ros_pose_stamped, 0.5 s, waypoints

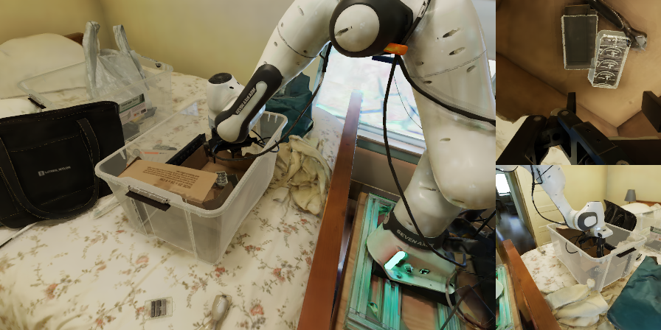R 623 -113 114, 7 -17 -98, 73 68 -6, 66. Camera 211 571 716, 32 -72 -62, -89 -45 5
pose: {position: {x: 0.6234, y: -0.1134, z: 0.1138}, orientation: {x: 0.397, y: 0.913, z: -0.065, w: 0.068}}
gripper: {position: 0.0663}

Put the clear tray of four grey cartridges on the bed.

pose: {position: {x: 0.6363, y: -0.1152, z: 0.0915}, orientation: {x: 0.408, y: 0.909, z: -0.058, w: 0.068}}
gripper: {position: 0.0667}
